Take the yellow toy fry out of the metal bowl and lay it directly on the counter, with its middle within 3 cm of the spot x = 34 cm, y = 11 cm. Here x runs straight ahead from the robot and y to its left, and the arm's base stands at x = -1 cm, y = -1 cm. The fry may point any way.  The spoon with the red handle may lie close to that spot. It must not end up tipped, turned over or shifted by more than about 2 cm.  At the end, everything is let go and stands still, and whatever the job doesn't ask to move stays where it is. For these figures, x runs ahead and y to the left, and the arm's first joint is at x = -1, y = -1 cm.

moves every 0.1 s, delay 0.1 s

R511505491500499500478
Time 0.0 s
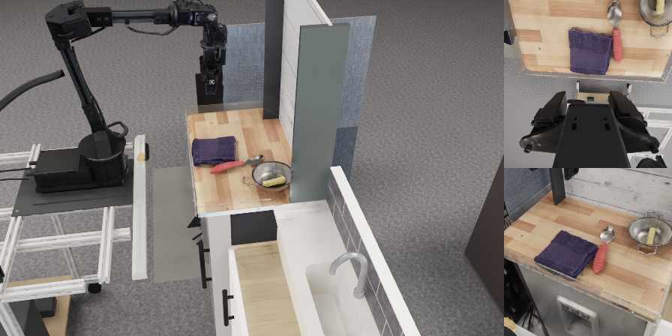C539 R476643498492600501480497598052

R523507485501498498478
R535513476500499497487
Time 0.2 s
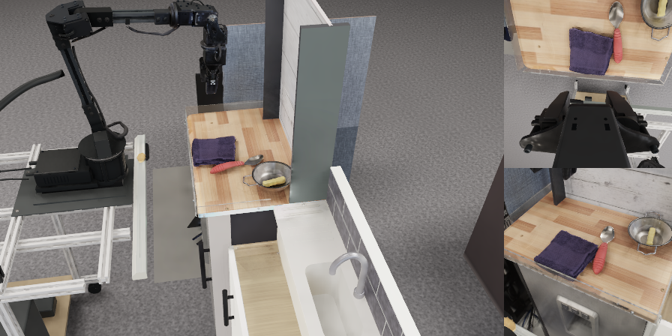C539 R477644497491600501475497597038

R545517467500500496500
R548521463500500497500
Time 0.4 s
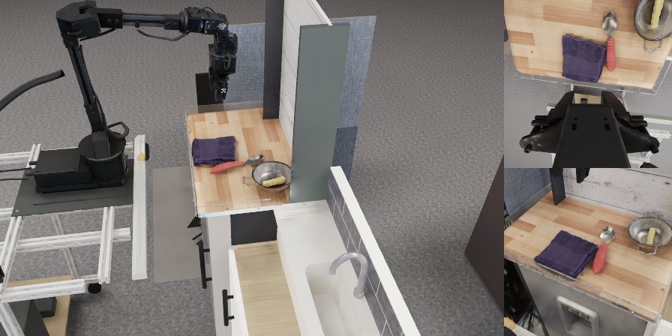C539 R483648493492600501472497596032

R547523462500500497500
R546528463499500497500
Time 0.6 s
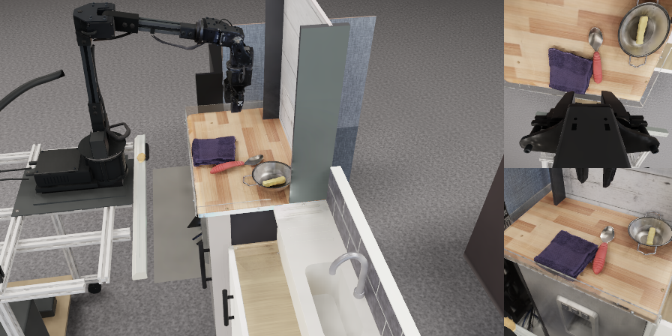C539 R492652487492600501469497595032

R544531464499500497500
R537538469499499497500
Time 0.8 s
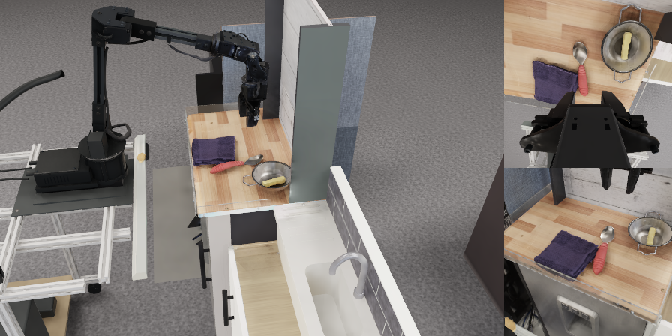C539 R500658481494600501467497594032

R532543473499499497500
R520539481499499497500
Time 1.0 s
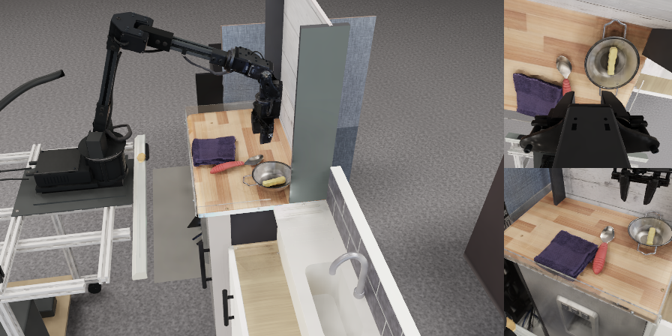C539 R507666476495600500465498594032

R513532488499499497500
R507520493499499497500
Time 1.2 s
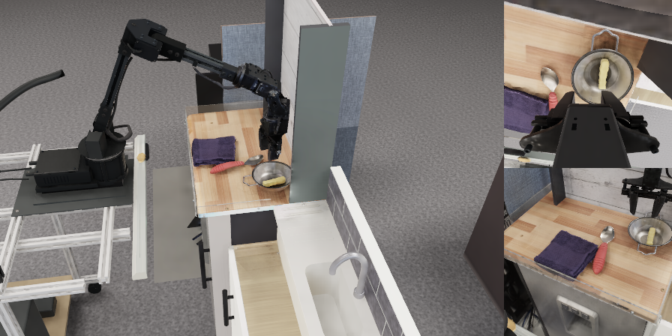C539 R511674474496600500463499593032

R503513496499499498500
R502506495
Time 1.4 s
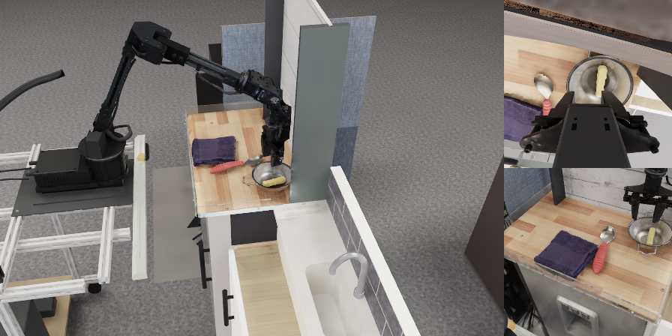C539 R512678473497600500462499592032

R503500496
R503498497
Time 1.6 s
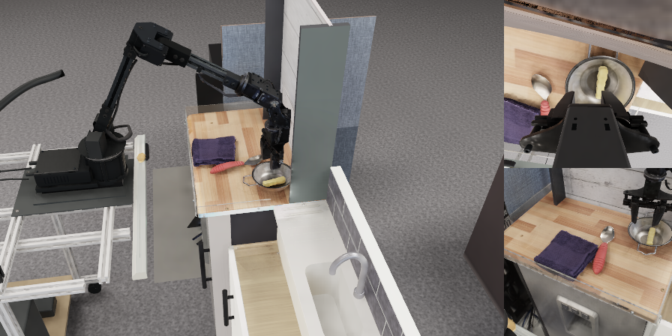C539 R512679473497600499461499592032

R503498496
R504498496
R504498497
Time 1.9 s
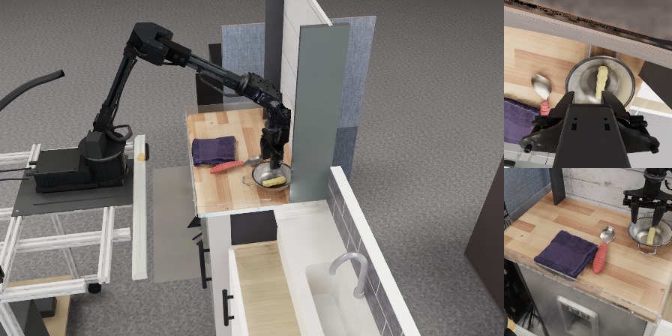C539 R512679473497600499461500592032

R503498497
R502499498
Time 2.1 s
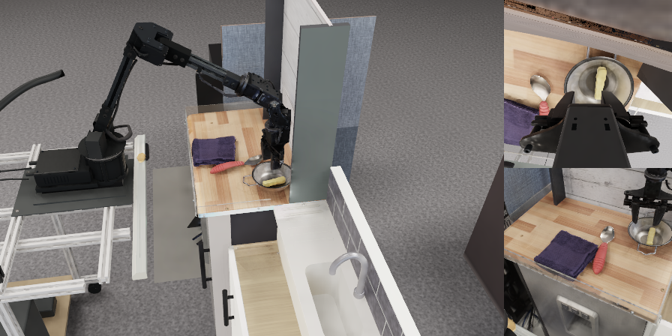C539 R512679473498600499461500592032

hold
R501499499
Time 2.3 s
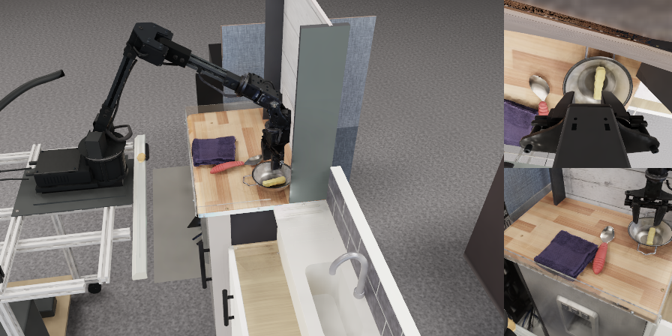C539 R512679473498600499462500592032

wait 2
R501506496
R502513490500499499500
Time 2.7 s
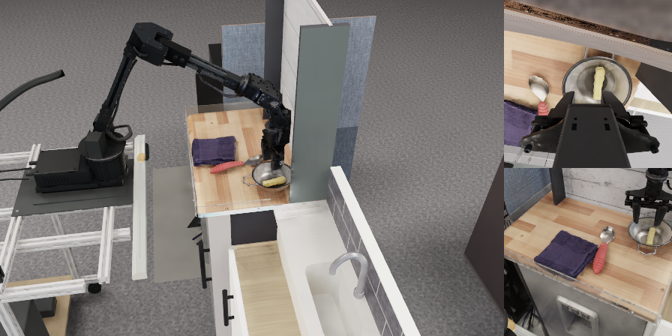C539 R512679472499600499462501592032

R501519490
R499521493
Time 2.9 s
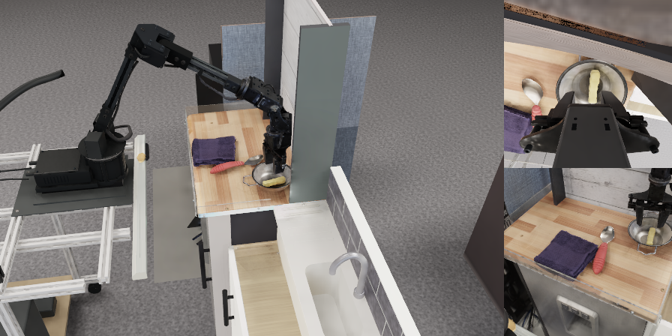C539 R513681470501600499461502592032

R498521497
R498518499
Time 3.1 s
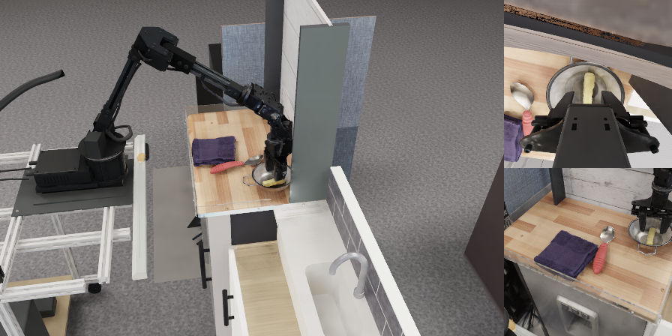C539 R514685469501600498461502592032

R498513500
R497509501
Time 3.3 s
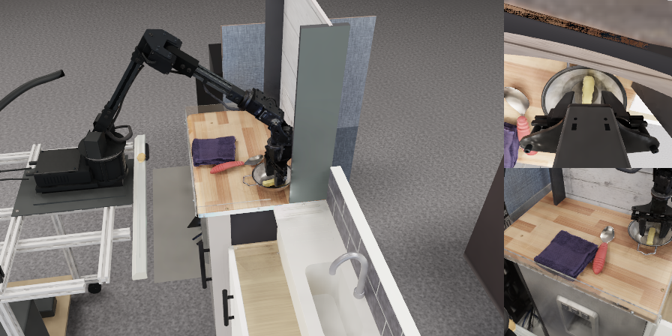C539 R514688469501600498461502592032

R497505501501500501469
R498503501501500501469
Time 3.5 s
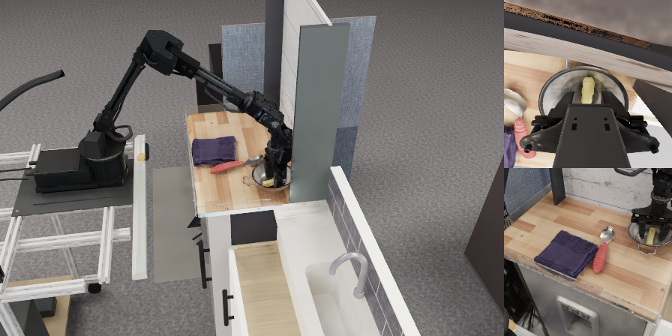C539 R514689469501600498461502592025

R498503501501500501483
R498502501501500500489
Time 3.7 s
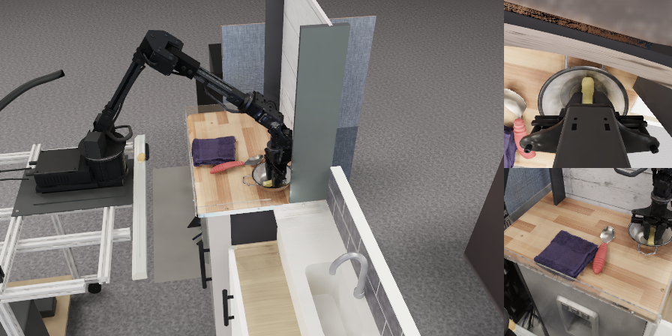C539 R514689469501600498461502592012

R498502501501500501489
R498502501500500501489
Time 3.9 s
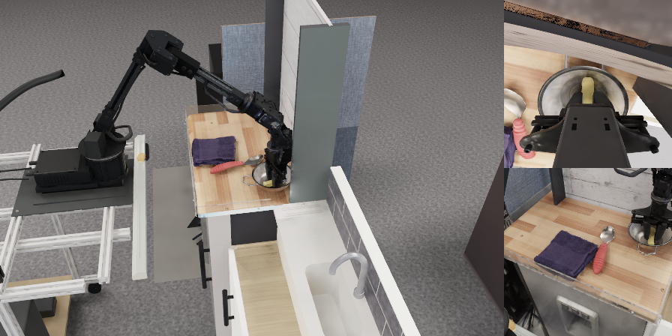C539 R514689469501600498460502592012

R498495501
R498487501
R499476501
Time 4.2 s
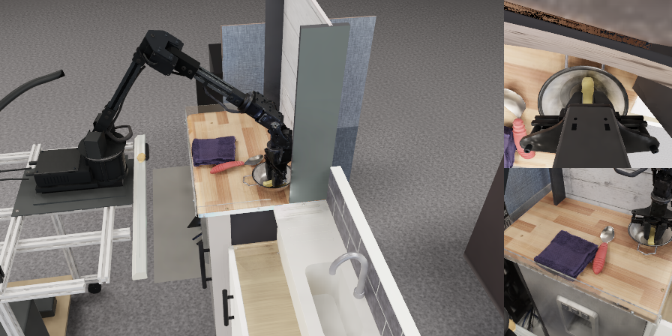C539 R514689469501600498460502592012

R498469501
R501465500
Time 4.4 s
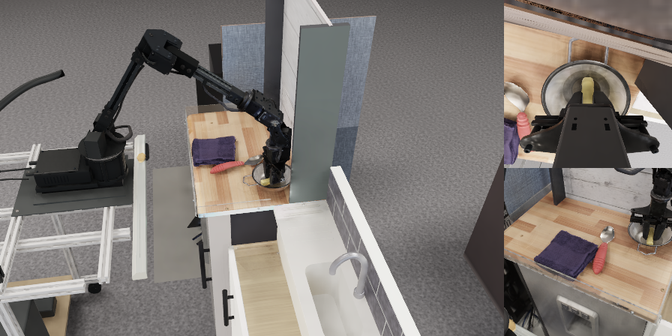C539 R512687469497600499460500592012

R503465500
R503478500
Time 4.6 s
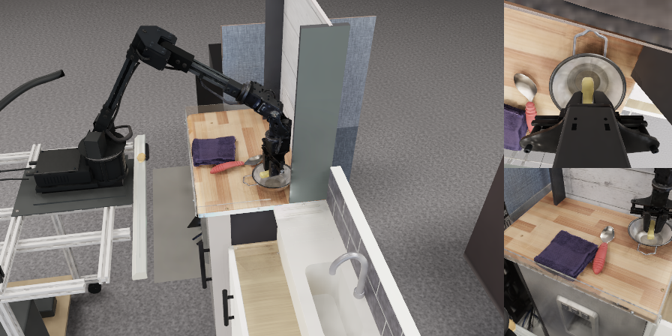C539 R512681469497600499460500592012

R503488500
R501494500
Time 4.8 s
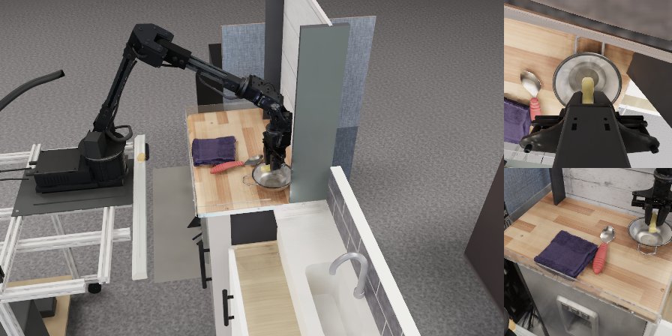C539 R512678469498600499460500592012

R501494500
R501494500
R501495500
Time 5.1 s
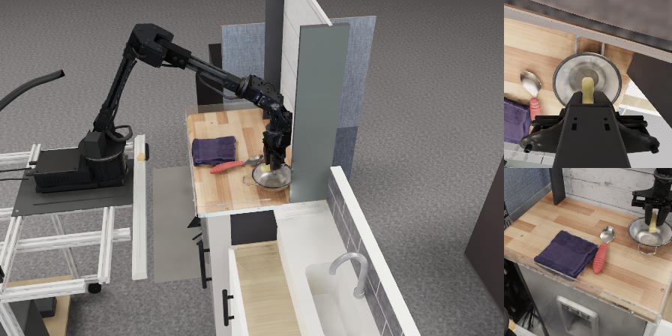C539 R512678469498600499460500592012

R501496500
R501497500
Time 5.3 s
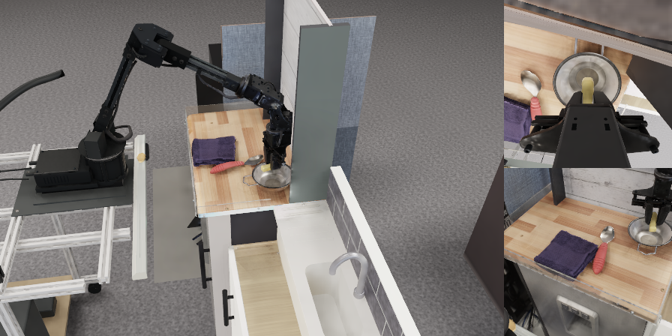C539 R513677469498600499460500592012

R500498500
hold
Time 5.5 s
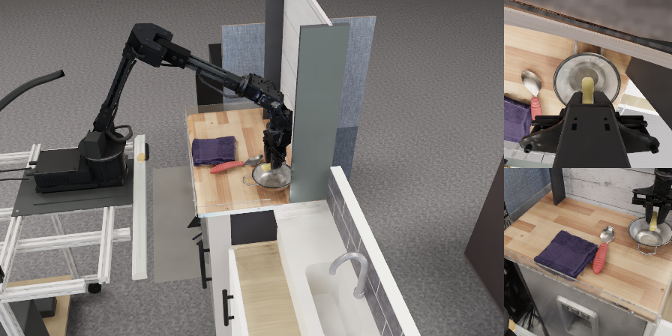C539 R513677469499600499460501592012

hold
hold
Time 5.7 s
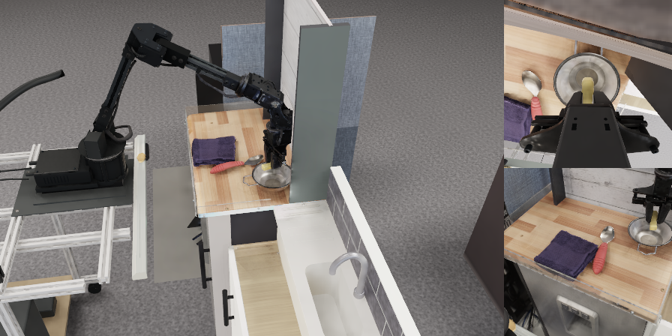C539 R513677469499600499460501592012

hold
R496498514
R493496527
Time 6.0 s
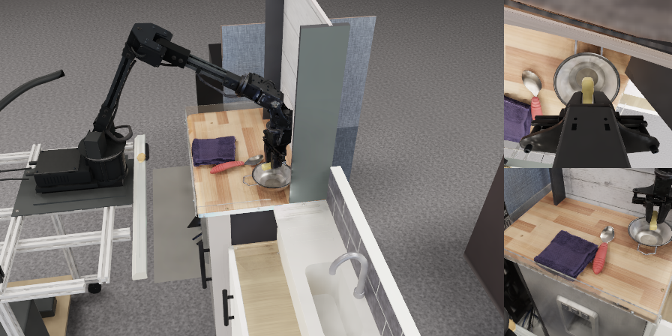C539 R513676469499600499461501592012

R489494544
R485496555
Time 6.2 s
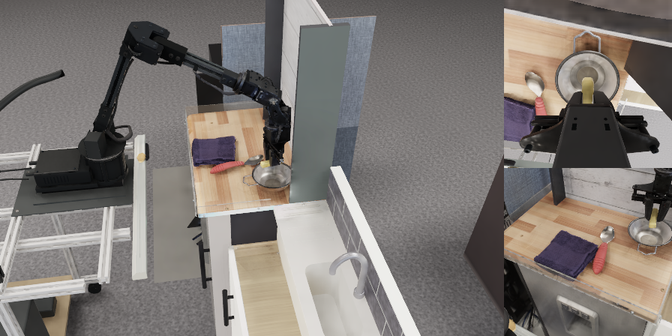C539 R512675470500600499467501594012

R485498567500494500490
R484500570500494500490
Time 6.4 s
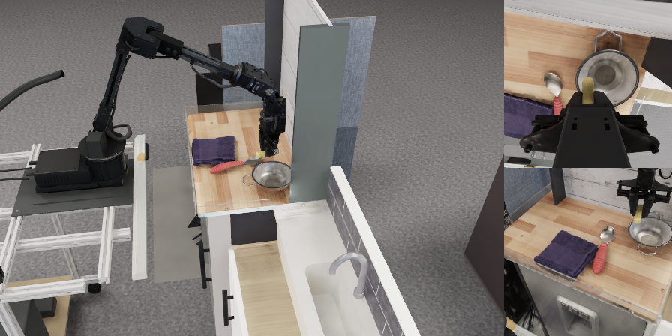C539 R509674479499600499469501595012

R483505566500494501490
R482509566500494500490
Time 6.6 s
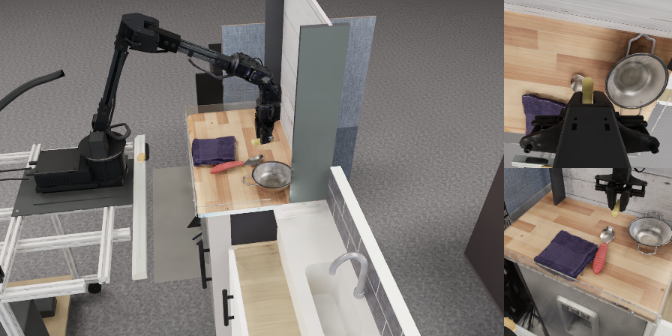C539 R507673490498600499469500595012

R483519562499494500490
R482528560499493500490
